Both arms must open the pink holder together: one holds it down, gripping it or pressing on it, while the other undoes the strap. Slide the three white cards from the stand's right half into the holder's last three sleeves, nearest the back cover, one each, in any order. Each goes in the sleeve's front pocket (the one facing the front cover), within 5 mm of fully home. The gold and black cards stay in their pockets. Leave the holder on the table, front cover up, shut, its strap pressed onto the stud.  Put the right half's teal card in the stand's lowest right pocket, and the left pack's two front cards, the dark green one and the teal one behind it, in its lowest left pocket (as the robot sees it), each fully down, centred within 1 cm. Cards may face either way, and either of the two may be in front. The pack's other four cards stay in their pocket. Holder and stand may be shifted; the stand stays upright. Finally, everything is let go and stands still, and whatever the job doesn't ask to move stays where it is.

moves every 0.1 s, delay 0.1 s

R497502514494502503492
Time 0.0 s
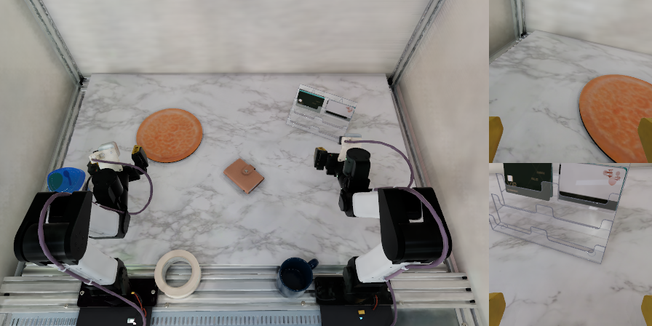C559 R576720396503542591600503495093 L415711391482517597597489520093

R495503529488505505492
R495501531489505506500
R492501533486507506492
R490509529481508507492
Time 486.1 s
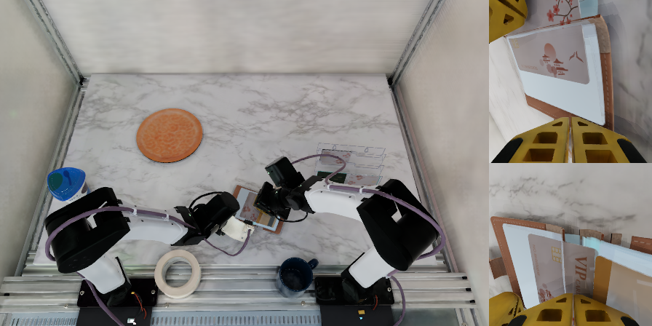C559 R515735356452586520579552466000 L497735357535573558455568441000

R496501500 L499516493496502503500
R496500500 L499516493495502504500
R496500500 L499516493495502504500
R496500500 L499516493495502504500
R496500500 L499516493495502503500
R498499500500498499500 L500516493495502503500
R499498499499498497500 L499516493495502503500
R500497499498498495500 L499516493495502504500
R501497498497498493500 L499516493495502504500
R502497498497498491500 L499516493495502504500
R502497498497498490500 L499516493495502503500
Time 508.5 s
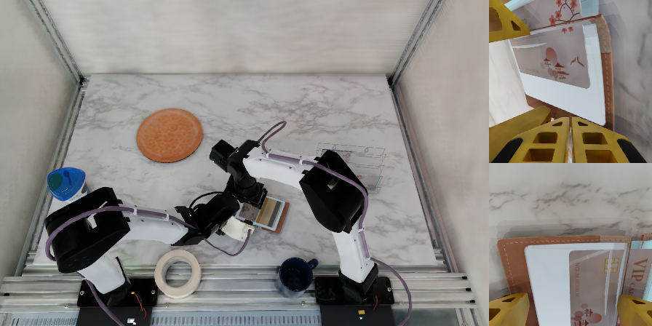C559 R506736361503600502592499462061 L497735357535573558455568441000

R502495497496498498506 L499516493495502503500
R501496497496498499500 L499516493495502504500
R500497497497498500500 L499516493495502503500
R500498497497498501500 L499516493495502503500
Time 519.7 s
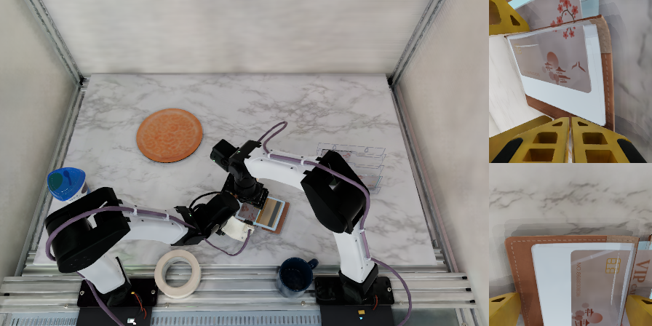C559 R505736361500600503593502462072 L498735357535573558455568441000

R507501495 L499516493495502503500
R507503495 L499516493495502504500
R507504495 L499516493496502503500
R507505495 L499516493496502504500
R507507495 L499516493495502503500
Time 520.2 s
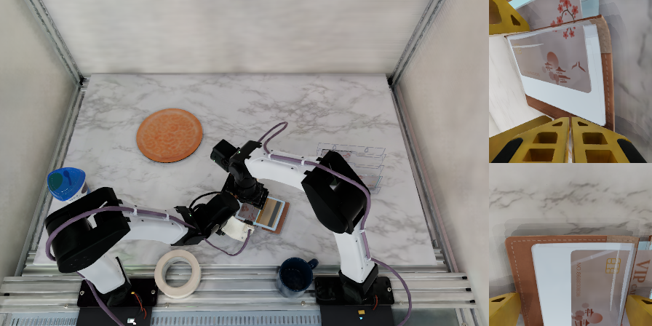C559 R505736361499600503593502462072 L498735357535573558455568441000

R507508495 L499516493495502504500
R507510495 L499516493495502504500
R507510495 L499516493495502504500
R507510495497499500500 L499516493495502504500
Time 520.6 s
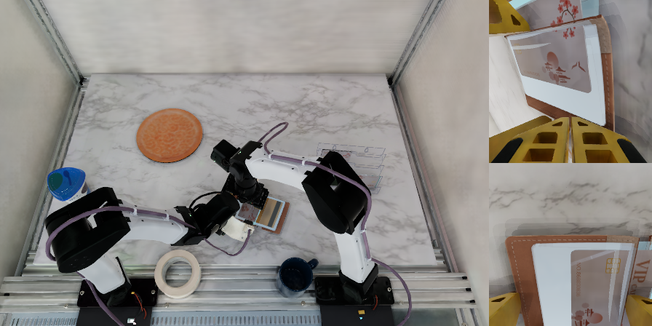C559 R505736361499600504593503462072 L498735357535573558455568441000

R507510495497499500500 L499516493496502503500
R507510495497499500500 L499516493496502503500
R507510495497499500500 L499516493495502504500
R507510495497499500500 L499516493495502504500
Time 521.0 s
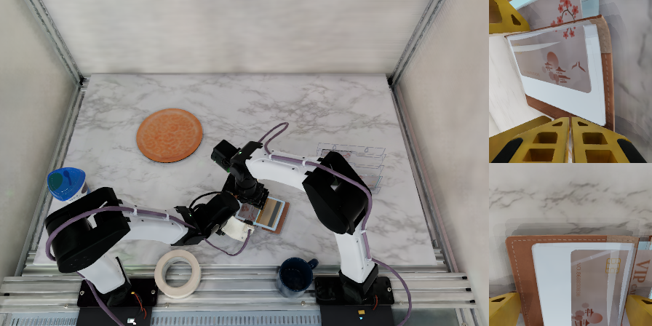C559 R505736361498600504593503462072 L498735357535573558455568441000

R507510495497499500500 L499516493495502504500
R507510495497499500500 L499516493496502503500
R505510495496499499500 L499516493496502503500
R504510496496499498500 L499516493495502504500
R502510497496499498500 L499516493495502504500
R501510498496499498500 L499516493495502504500
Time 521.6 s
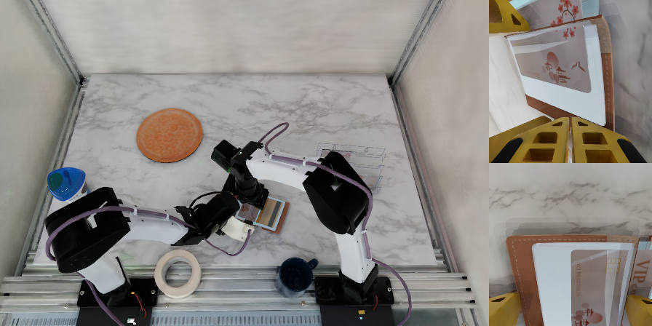C559 R505736361498600504593503463072 L498735357535573558455568441000

R501510498496499498500 L499516493495502504500
R501510498496499498500 L499516493496502503500
R501510498497499499496 L499516493496502503500
R502511497497499499500 L499516493495502504500
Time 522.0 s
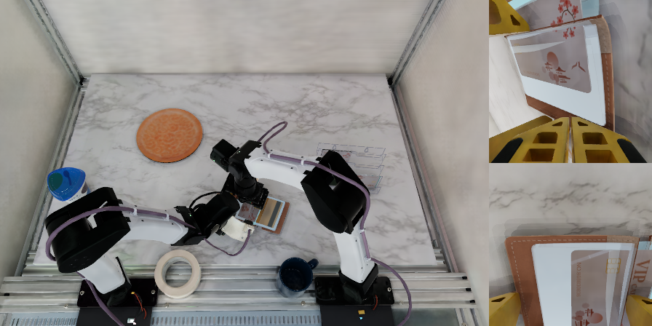C559 R505736361500600503593501462071 L498735357535573558455568441000

R502511497497499499494 L499516493495502504500
R501511497 L499516493495502503500
R501511497497499500495 L499516493496502503500
R500511498 L499516493495502504500
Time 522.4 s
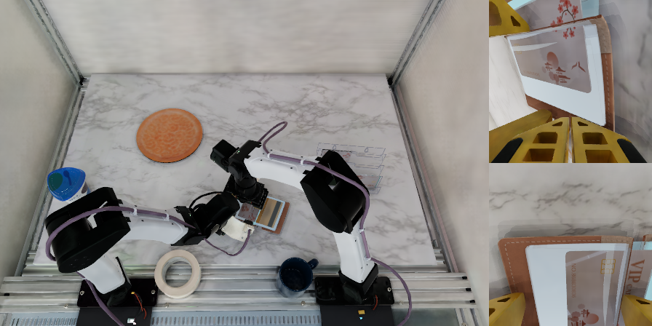C559 R506736361501600503592500462065 L498735357535573558455568441000

R500511498 L499516493495502504500
R499511498 L499516493496502504500
R499510498 L499516493496502503500
R499510498 L499516493495502504500
R499510498498499501495 L499516493495502504500
R499511498498499501495 L499516493496502503500
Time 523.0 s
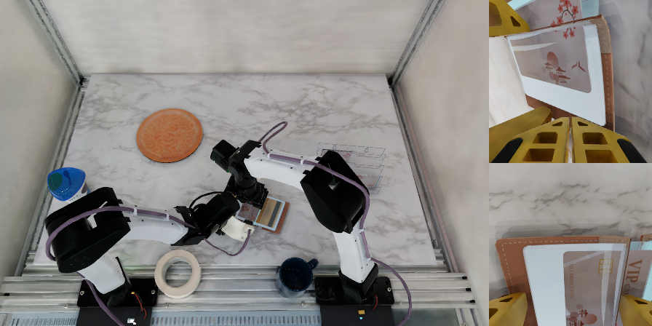C559 R506736361502600502592499462062 L498735357535573558455568441000

R498510499498498501495 L499516493496502503500
R497510499498498502500 L499516493495502504500
R497510499498498502495 L499516493495502504500
R497510499498499502500 L499516493496502503500
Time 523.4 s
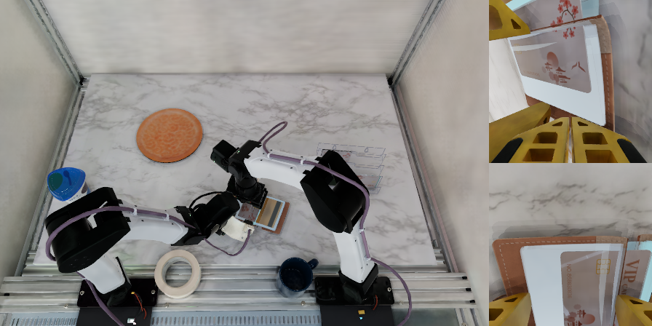C559 R506736361502600502592499462057 L498735357535573558455568441000

R497511499498499501500 L499516493496502503500
R497510499 L499516493496502504500
R497510498 L499516493495502504500
R497510499 L499516493495502503500
R497510499 L499516493496502503500
R497510498 L499516493496502504500
R497510499 L499516493495502504500
R497510499 L499516493495502503500
R498509498 L499516493495502504500
R498507498 L499516493496502504500
R498505498 L499516493496502503500
R498504498 L499516493496502503500
R498502498 L499516493495502504500
R498501498 L499516493495502504500
R498500498 L499516493496502503500
R499499498 L499516493496502503500
R499499498 L499516493496502504500
R499498498 L499516493495502504500
R500497498 L499516493495502503500
R500496498 L499516493496502503500
R500496498497499500500 L499516493496502504500
R500495498497499500500 L499516493495502504500
R501494497497499500500 L499516493495502503500
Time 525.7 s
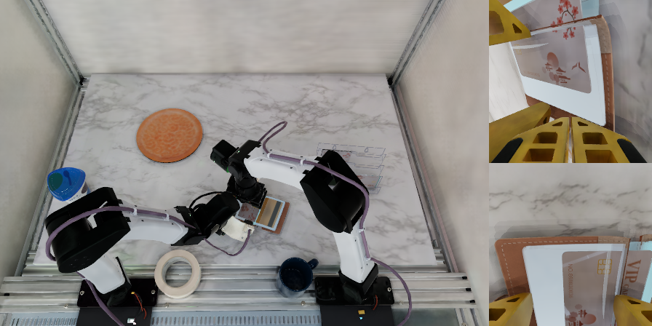C559 R506736361502600502592499462055 L498735357535573558455568441000

R501494497 L499516493496502503500
R501493497 L499516493496502504500
R502492497 L499516493495502504500
R502492497 L499516493495502503500
R502492497 L499516493496502503500
R501492497 L499516493496502504500
R502492497 L499516493495502504500
R502493497 L499516493495502503500
R502494498 L499516493495502503500
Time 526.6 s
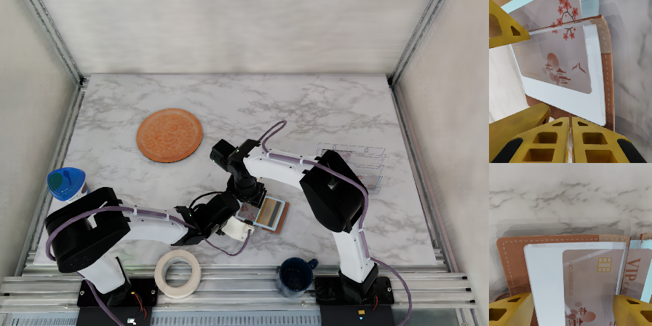C559 R506736360502600501593498462054 L498735357535573558455568441000

R502495497 L499516493495502504500
R499496500 L499516493496502504500
R497496501 L499516493496502504500
R496497501 L499516493495502503500
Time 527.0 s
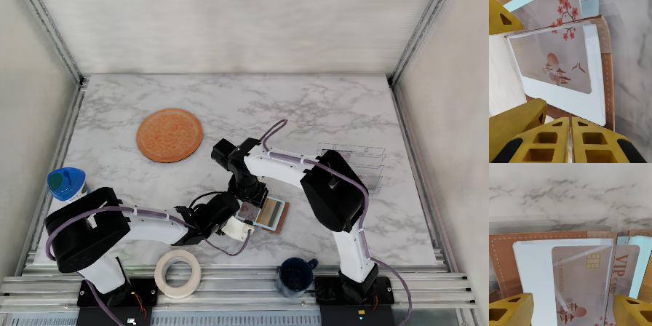C559 R507735360504600499593496462054 L498735357535573558455568441000

R496497501 L499516493495502503500
R496497501 L499516493496502504500
R496497501 L499516493496502504500
R496497501 L499516493495502504500
R496497501 L499516493495502503500
R496497501 L499516493496502503500
R496497501 L499516493496502504500
R496497501 L499516493495502504500
R497497501 L499516493495502503500
R497498501 L499516493496502503500
R498499502 L499516493496502504500
R499500502 L499516493495502504500
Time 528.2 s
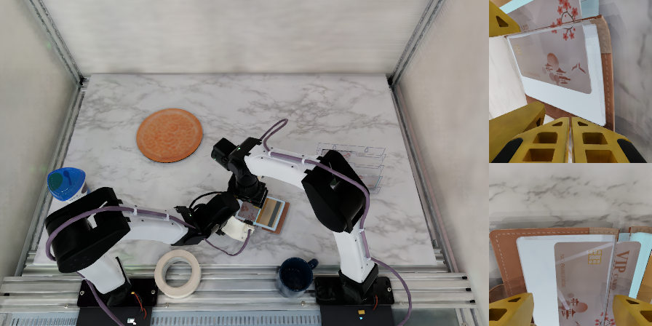C559 R507735359503600499593497463054 L498735357535573558455568441000

R499500502 L499516493495502503500
R499500502 L499516493496502504500
R499500502 L499516493496502504500
R499500502501500500507 L499516493496502504500
R500500502502500501507 L499516493495502503500
R501500502502500502513 L499516493495502503500
R502500501502500502509 L499516493496502504500
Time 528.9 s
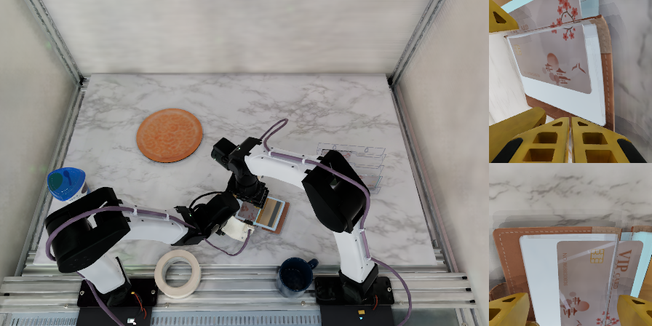C559 R506734359501600499593499463062 L498735357535573558455568441000

R505502501502501501513 L499516493496502504500
R507504501502501500509 L499516493495502503500
R507505501502501500514 L499516493495502503500
R508504502502501500509 L499516493496502504500
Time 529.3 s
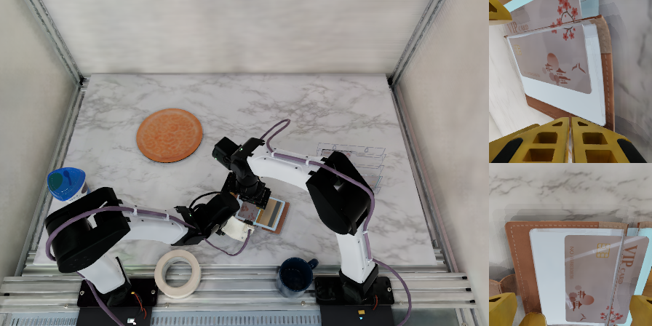C559 R506733359498600500593502464079 L498735357535573558455568441000

R507504502501501499505 L499516493496502504500
R507504502 L499516493496502503500
R506504501 L499516493495502503500
R506504501 L499516493495502504500
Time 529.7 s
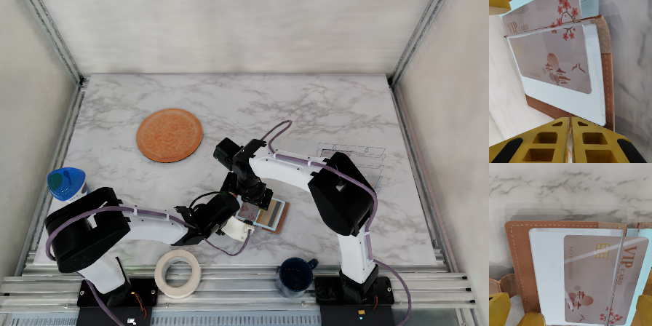C559 R506733359496600501593504464086 L498735357535573558455568441000

R506504501 L499516493496502504500
R506503500 L499516493496502503500
R505503500 L499516493495502504500
R504502500 L499516493495502503500
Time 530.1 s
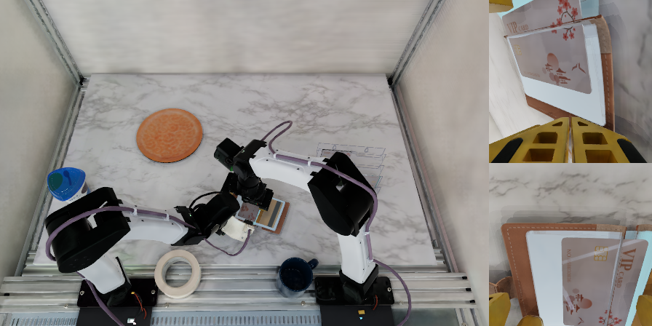C559 R506734359497600501593504464086 L498735357535573558455568441000

R503501500 L499516493496502503500
R502501500 L499516493496502504500
R502501500 L499516493495502504500
R502501500 L499516493496502503500
R502501500 L499516493496502503500
L499516493495502503500
L499516493496502504500
R502501500 L499516493496502504500
R502501500 L499516493495502503500
R502501500 L499516493496502503500
L499516493496502504500
L499516493495502504500
L499516493495502504500
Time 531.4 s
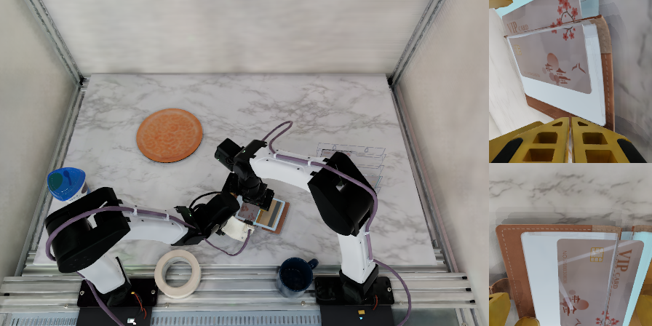C559 R507734359497600501593503464086 L498735357535573558455568441000

L499516493496502503500
L499516493496502503500
R500501500 L499516493496502504500
R499503500 L499516493495502504500
R499504500 L499516493495502503500
R499505500 L499516493496502503500
R499506500499500499500 L499516493496502504500
R498506501 L499516493495502503500
R498507501 L499516493495502503500
R498509501 L499516493496502504500
R497509501498500499500 L499516493496502504500
R497510501 L499516493496502503500
R496509501 L499516493495502503500
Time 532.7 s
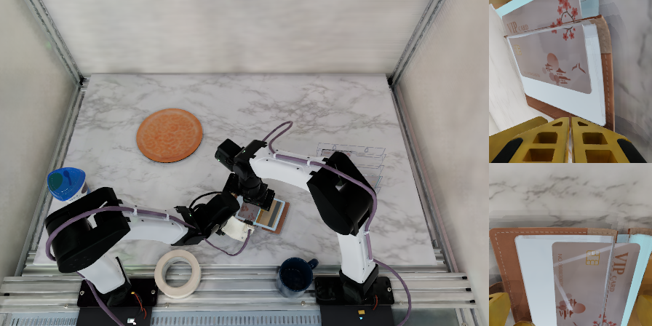C559 R508735359499600501593502464086 L498735357535573558455568441000

R495507500 L499516493495502503500
R495507500 L499516493496502504500
R495507500 L499516493495502504500
R495507500 L499516493495502503500
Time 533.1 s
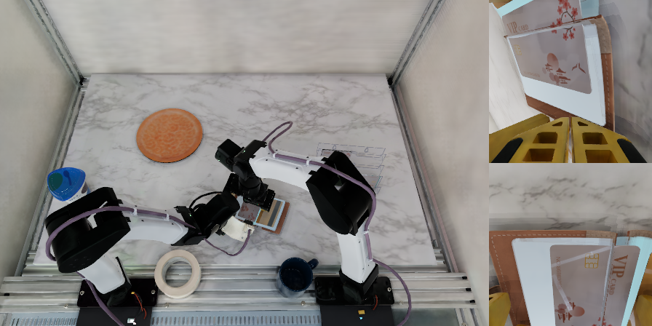C559 R508735359499600500593501463086 L498735357535573558455568441000

R496506500 L499516493496502503500
R496504499 L499516493496502504500
R497503498 L499516493496502503500
R498502498 L499516493495502503500
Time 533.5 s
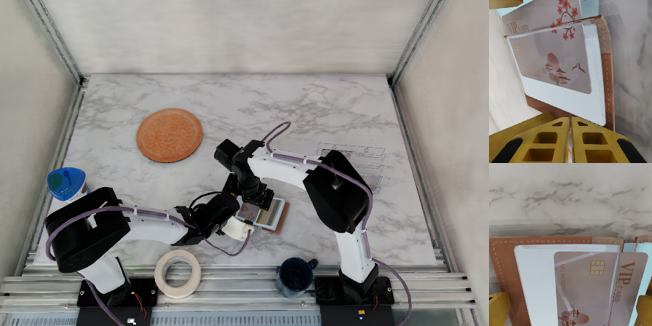C559 R507736360499600500593501463086 L498735357535573558455568441000

R499502499 L499516493495502504500
R499502499 L499516493496502503500
R499502499 L499516493496502503500
R499502499 L499516493495502503500
R500502499 L499516493495502504500
R500502498499500500495 L499516493496502504500
R501502498499500500495 L499516493496502503500
R501501498500500500494 L499516493496502503500
R501499498500500500494 L499516493495502504500
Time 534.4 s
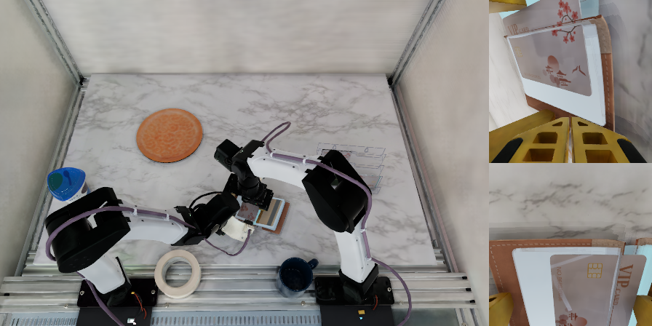C559 R507737360500600500593500463081 L498735357535573558455568441000

R500499498500500500495 L499516493495502504500
L499516493496502503500
L499516493496502504500
L499516493495502504500
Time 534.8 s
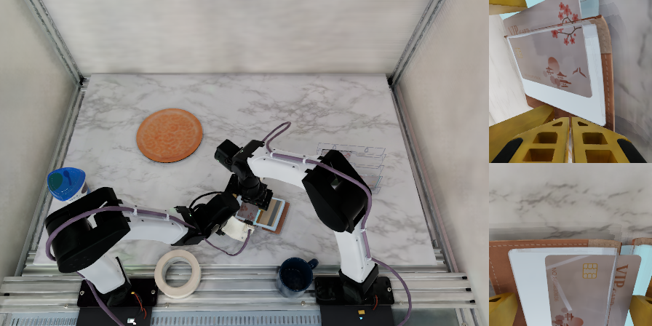C559 R508737360500600500593500463076 L498735357535573558455568441000

L499516493495502503500
L499516493495502503500
R498499499 L499516493496502504500
R498499499500500501495 L499516493496502504500
R498499499500500501495 L499516493496502503500
R497499500500500501494 L499516493495502504500
R496499500500499501495 L499516493495502503500
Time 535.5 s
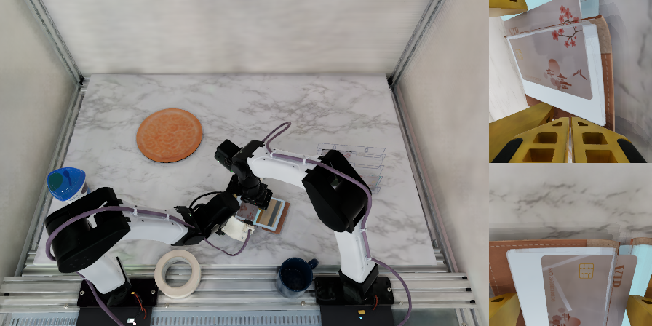C559 R508737360501600500593499462072 L498735357535573558455568441000

R496499500500500501495 L499516493496502504500
R496499500500500501494 L499516493496502504500
R496499500500500501494 L499516493495502504500
R496499500500500501494 L499516493495502503500
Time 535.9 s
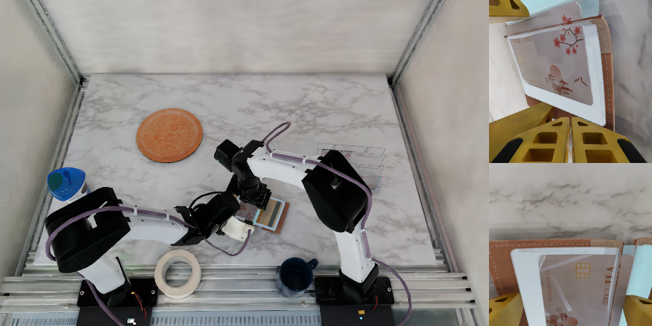C559 R507737360500600500593500463067 L498735357535573558455568441000

R497499500499500500494 L499516493495502503500
R497499500499500500494 L499516493496502503500
R497499500499500500494 L499516493496502504500
R498499500499500499495 L499516493495502504500
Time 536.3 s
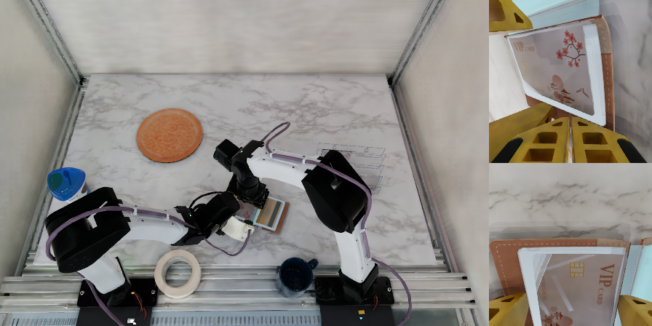C559 R507737360499600501593501463060 L498735357535573558455568441000

R499499499499500499494 L499516493495502503500
R499499499 L499516493495502503500
L499516493496502504500
L499516493496502503500
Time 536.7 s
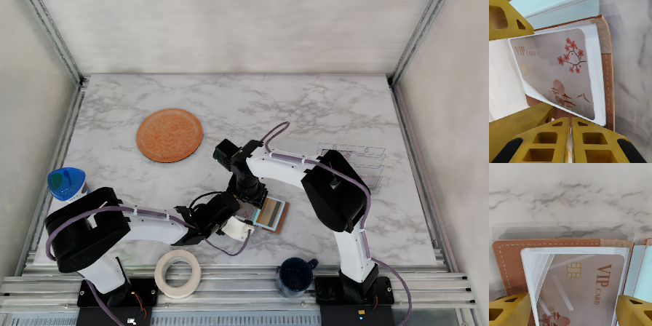C559 R506737361499600500593501463057 L498735357535573558455568441000

R499499499499500499507 L499516493495502504500
L499516493495502504500
L499516493496502503500
L499516493495502504500
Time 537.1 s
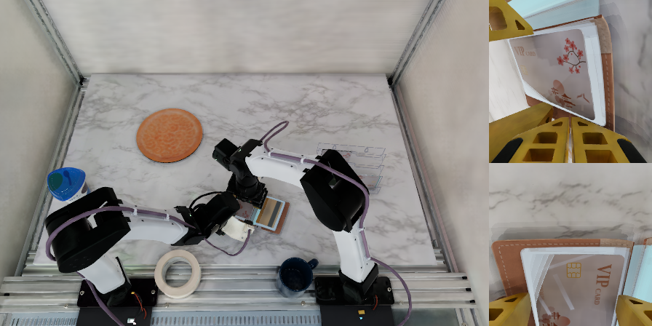C559 R506737361500600500593500463057 L498735357535573558455568441000

L499516493495502504500
L499516493495502503500
R499500500501500500509 L499516493495502503500
L499516493495502504500
R499500500501500500514 L499516493495502504500
L499516493496502504500
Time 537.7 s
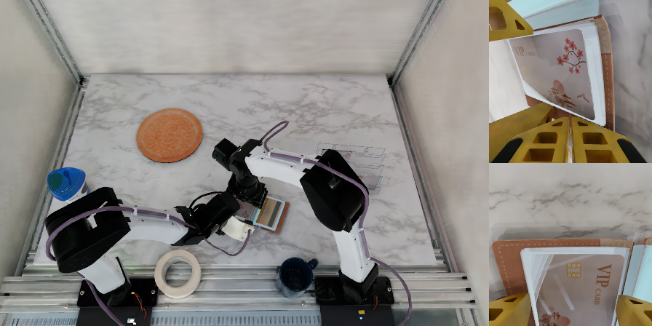C559 R506737361500600500593500463060 L498735357535573558455568441000

L499516493496502503500
R499501500501500501494 L499516493496502503500
R499501500501500502495 L499516493495502503500
R500501499501499502494 L499516493495502504500
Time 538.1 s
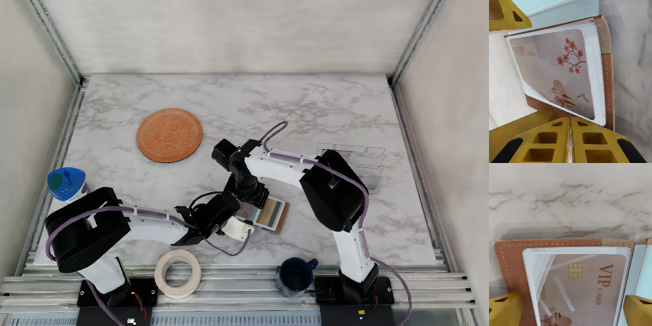C559 R506737361500600501593500462067 L498735357535573558455568441000

R502501499 L499516493496502504500
R502500498501500502500 L499516493496502504500
R502500499501499503500 L499516493496502503500
R501500499501499504500 L499516493495502503500
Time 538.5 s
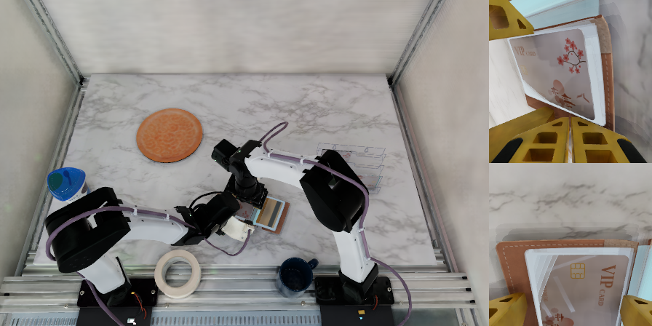C559 R506737361499600501593501462063 L498735357535573558455568441000

R501500499501499503500 L499516493495502503500
L499516493496502503500
L499516493496502504500
L499516493495502504500
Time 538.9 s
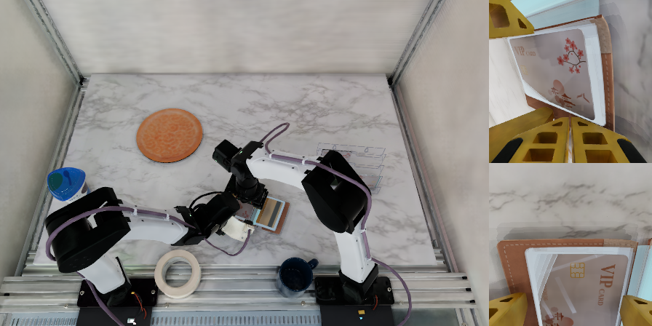C559 R506737361498600502593503462063 L498735357535573558455568441000

L499516493496502503500
L499516493496502503500
L499516493495502504500
L499516493495502504500
R502500498 L499516493496502503500
R502500498 L499516493496502503500
R502500498 L499516493495502503500
R503500498 L499516493495502504500
R503500498500499502495 L499516493496502504500
R503500498500499503495 L499516493496502503500
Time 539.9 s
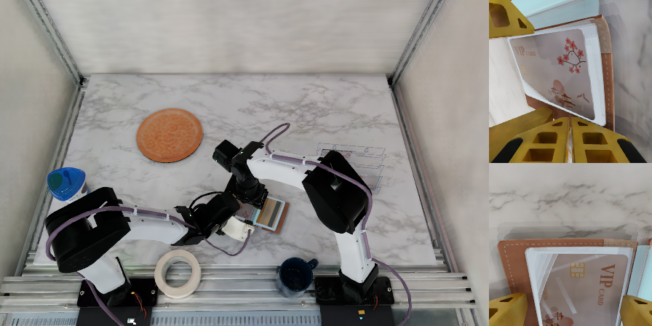C559 R506737361498600503593503462062 L498735357535573558455568441000

R503500498500499503495 L499516493496502503500
R502500498499499503500 L499516493496502503500
R502500498499499503500 L499516493495502504500
R502500498 L499516493495502504500
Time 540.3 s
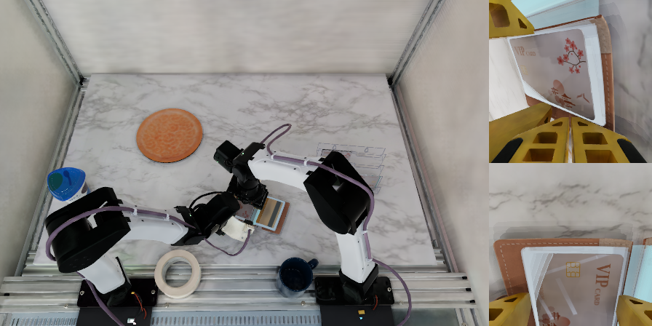C559 R506737361498600504592504462057 L498735357535573558455568441000

R502500498500499505500 L499516493496502503500
R502499498500499507500 L499516493496502503500
R502499498501499509500 L499516493495502503500
R502498498501499510500 L499516493495502504500
R501498499500499510500 L499516493496502503500
